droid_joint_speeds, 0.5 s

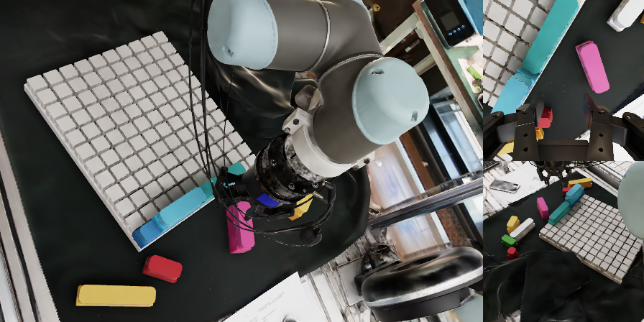R joints -12 -62 64 -92 -91 -149, 693 -47 145, 1 -1 -100, 67 74 0, 50. Camera 775 -386 768, -21 52 -83, 40 82 41

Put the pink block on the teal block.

[0.06, 0.08, 0.08, -0.16, 0.02, -0.25, 0.42]
